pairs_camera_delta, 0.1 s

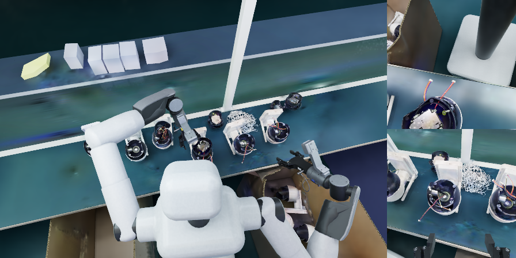R 421 125 1014, -38 -31 87, 89 -38 25, 70. L -10 71 1100, 30 70 65, -89 46 -9, 70. Camera 1223, -1 -53 -85

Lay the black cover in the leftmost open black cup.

done
